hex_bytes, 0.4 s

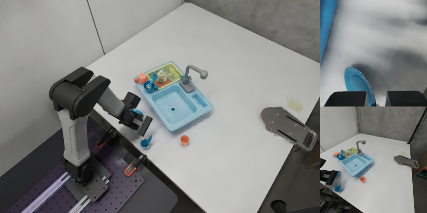R -162 843 466, 15 94 29, -46 33 -83, 2. Camera 897, 0 84 54, 100 0 0

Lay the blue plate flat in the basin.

9FF8524269C37C7750FFF
